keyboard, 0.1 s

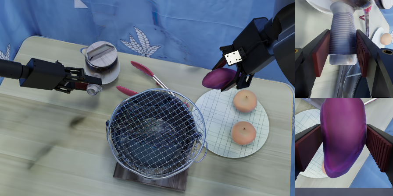R 204 797 520, -28 95 11, -31 -20 93, 55. L -169 924 579, 75 62 21, 62 -78 8, 32. Camera 1024, 0 87 50, 100 0 0

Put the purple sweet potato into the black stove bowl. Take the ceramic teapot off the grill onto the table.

R> x41 L> a1 f6 w1 x32
